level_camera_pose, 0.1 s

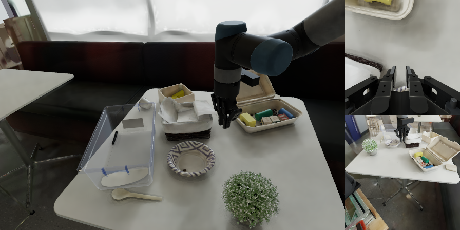R 135 413 562, 0 100 1, 40 1 -91, 18. Camera 517, -5 55 83, 100 8 0
R534603391500600501540501409018

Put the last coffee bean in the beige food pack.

R510606372500600500575500433018
